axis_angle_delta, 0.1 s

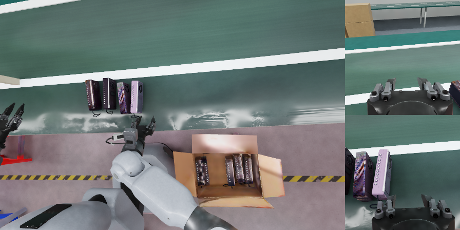R 409 -244 126, 54 0 -84, -4 -100 -3, 57. L 485 307 244, 88 -12 -47, -13 -99 0, 48. Camera 403 -503 954, 1 17 -99, -4 -98 -17

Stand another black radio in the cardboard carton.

right position: 5.6 3.8 0.0; rotation: -0.31 -0.89 -0.34 4.4; gripper: 5.8
left position: 0.0 0.0 0.0; rotation: -0.33 -0.15 -0.93 0.1; gripper: 4.9
